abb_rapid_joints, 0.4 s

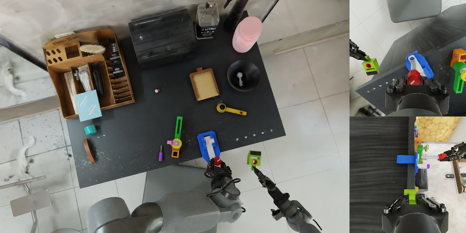R joints -16 4 -81 96 -41 7 65, 375 -269 -16, 68 74 0, -3 3 100, 18. L joints 102 89 -88 -114 -14 2 52, 388 -70 118, 39 -3 -92, 12 99 2, 35. Camera 421 114 1150, 12 1 -99, 14 -99 1
T_ROB_R: MoveAbsJ [-16.5,3.9,-81.3,95.7,-41.5,7.3,65.2], vmax, fine, tool0;
T_ROB_R: g_MoveTo 18.2;
T_ROB_L: MoveAbsJ [102.1,89.2,-88.2,-113.6,-14.5,2.2,52.0], vmax, fine, tool0;
T_ROB_L: g_MoveTo 35.3;

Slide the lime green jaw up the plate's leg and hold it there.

T_ROB_R: MoveAbsJ [-16.8,22.9,-81.6,76.7,-51.2,14.6,69.6], vmax, fine, tool0;
T_ROB_R: g_MoveTo 3.7;
T_ROB_L: g_MoveTo 20.6;
